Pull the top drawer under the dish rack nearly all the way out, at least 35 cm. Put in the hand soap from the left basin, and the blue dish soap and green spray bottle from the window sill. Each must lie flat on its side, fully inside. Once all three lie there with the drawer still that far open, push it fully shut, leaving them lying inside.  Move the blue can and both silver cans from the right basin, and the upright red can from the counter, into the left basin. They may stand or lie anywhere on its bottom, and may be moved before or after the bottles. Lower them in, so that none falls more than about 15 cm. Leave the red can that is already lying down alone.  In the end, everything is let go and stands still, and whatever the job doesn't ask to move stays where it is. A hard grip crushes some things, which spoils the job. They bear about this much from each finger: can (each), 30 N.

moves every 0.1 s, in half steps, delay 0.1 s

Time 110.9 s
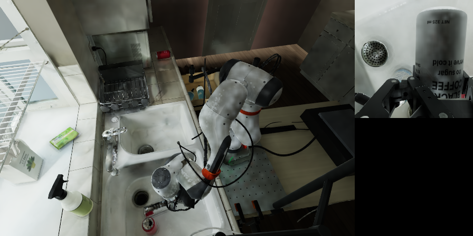C551 R501737312516598509490511401052e559601374

R549662415496438495500
R533656431496454495500
R522652448496468495500
R509638465497482498500
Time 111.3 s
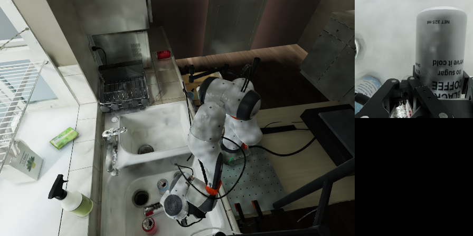C551 R508760303515598514519511403052e542611364

R502626475497492498500
R500600478
R499580480e469554453
R500554481e486536462
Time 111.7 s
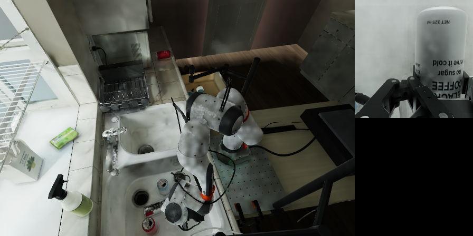C551 R509780301516598514524510404052e531622357

R502534482
R504518483
R503508485
R503504488
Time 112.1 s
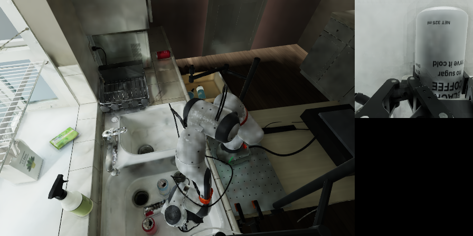C551 R509784300516598515525510404052e529626354

R505504489
R505504489
R507504490
R506504492
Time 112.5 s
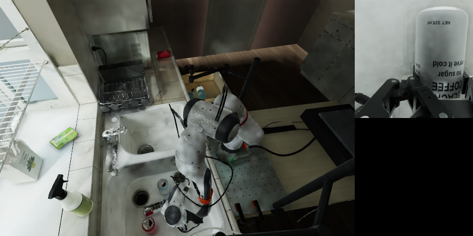C551 R508784300515598514525510404052e529626354

R506502494
R504502498
hold
hold
